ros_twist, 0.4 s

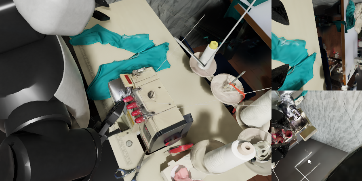R 203 -44 180, 84 25 48, -24 -62 75, 31. L 380 434 177, 75 -33 -57, -38 -93 4, 92. Camera 89 -356 834, 24 45 -86, 88 -48 0

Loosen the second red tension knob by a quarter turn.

right_twist: {linear: {x: -0.011, y: -0.031, z: -0.003}, angular: {x: 0.19, y: 0.03, z: -0.02}}
right_gripper: {position: 0.032}
left_twist: {linear: {x: 0.000, y: 0.000, z: 0.000}, angular: {x: 0.00, y: 0.00, z: 0.00}}
left_gripper: {position: 0.092}
